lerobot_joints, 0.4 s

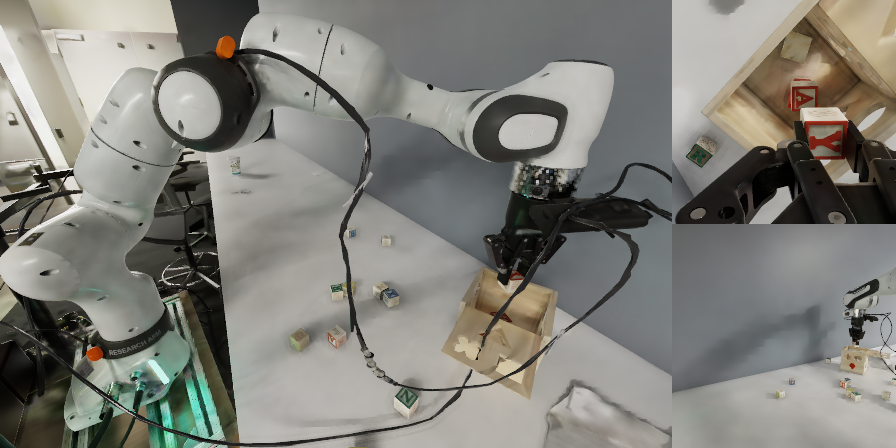R joints -30 38 -9 -68 5 107 -97, 601 -437 184, 0 1 -100, -86 51 0, 30. Camera 99 -579 513, 52 73 -45, 80 -59 -4
{"j1.pos": -29.8, "j2.pos": 38.5, "j3.pos": -9.2, "j4.pos": -68.2, "j5.pos": 5.5, "j6.pos": 107.2, "j7.pos": -96.9, "grip.pos": 35}

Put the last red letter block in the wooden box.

{"j1.pos": -29.6, "j2.pos": 40.1, "j3.pos": -9.0, "j4.pos": -72.3, "j5.pos": 5.6, "j6.pos": 113.1, "j7.pos": -96.6, "grip.pos": 0}
